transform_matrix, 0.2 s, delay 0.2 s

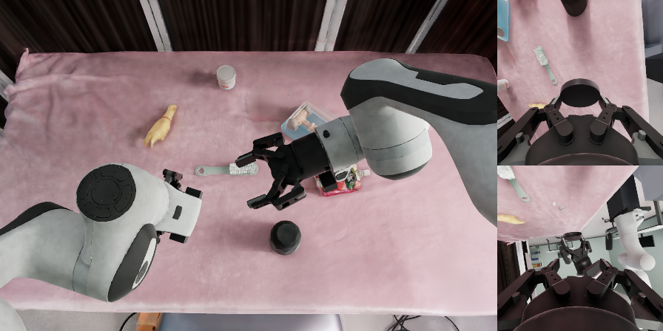R 453 -25 236, -27 92 -27, -96 -23 18, 85. L 434 136 148, 22 1 -98, -92 33 -21, 79. Camera 224 -40 862, 39 1 -92, -3 -100 -2
right matrix: -0.102 -0.956 -0.274 0.453 -0.303 -0.233 0.924 -0.025 -0.948 0.177 -0.266 0.236; gripper: 0.085
left matrix: -0.319 -0.922 0.220 0.434 -0.945 0.328 0.006 0.136 -0.078 -0.206 -0.975 0.148; gripper: 0.079

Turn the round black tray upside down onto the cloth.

right matrix: -0.060 -0.972 -0.227 0.440 -0.579 -0.151 0.801 -0.110 -0.813 0.179 -0.554 0.242
left matrix: -0.325 -0.920 0.220 0.427 -0.924 0.359 0.136 0.095 -0.204 -0.159 -0.966 0.126; gripper: 0.039
